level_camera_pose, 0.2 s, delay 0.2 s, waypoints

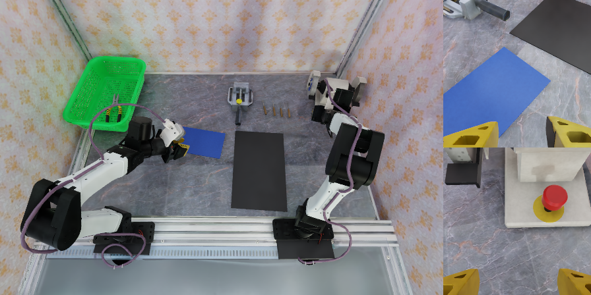R 405 832 621, 16 73 66, 97 -1 -23, 50. L -139 788 462, 72 54 43, 51 -1 -86, 30. Camera 928, -1 87 49, 100 1 0
R601708405516573566597499477050 L465697365572554543551499414030

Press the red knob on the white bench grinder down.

R613711411513577562598499480050 L465697366573555542551499414030
